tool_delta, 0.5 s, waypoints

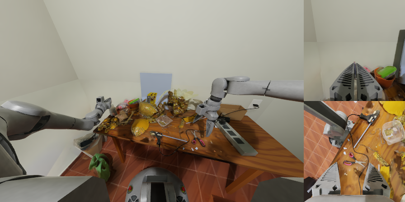R 348 489 437, -10 99 -2, -26 -1 96, 119. L -441 418 772, -10 10 99, 99 -1 10, 5. Base. Camera 623, -1 50 87, 100 1 0

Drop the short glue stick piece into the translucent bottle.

R500500500 L453493505500501501496 B500500500
